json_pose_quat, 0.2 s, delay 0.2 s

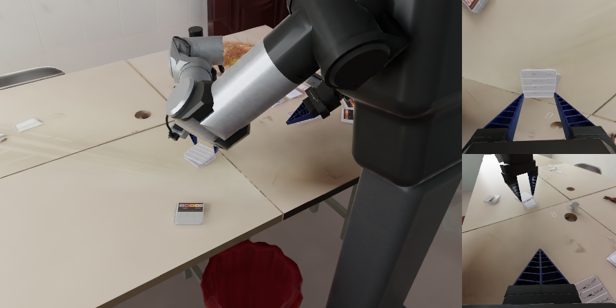R 341 -31 65, 32 78 -54, 92 -38 1, 0. L 388 221 47, 0 -1 -100, 92 40 -1, 67. Camera -401 645 727, 66 -42 -62, -54 -84 1
{"right": {"position": [0.341, -0.031, 0.065], "rotation": [0.265, -0.728, -0.489, -0.400], "gripper": 0.000}, "left": {"position": [0.388, 0.221, 0.047], "rotation": [0.001, 0.547, 0.837, -0.004], "gripper": 0.067}}

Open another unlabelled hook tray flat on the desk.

{"right": {"position": [0.316, 0.023, 0.062], "rotation": [0.270, -0.726, -0.485, -0.405]}, "left": {"position": [0.359, 0.209, 0.052], "rotation": [0.006, 0.588, 0.809, -0.010], "gripper": 0.054}}
